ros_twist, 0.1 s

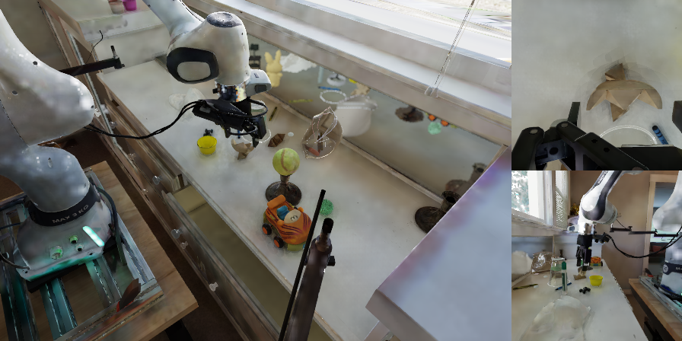R 451 -44 52, 12 4 -99, -39 92 -1, 88. Camera 57 -613 587, 45 57 -69, 79 -62 0

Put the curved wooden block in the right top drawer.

twist: {linear: {x: 0.005, y: -0.003, z: -0.028}, angular: {x: 0.00, y: 0.00, z: 0.00}}
gripper: {position: 0.088}
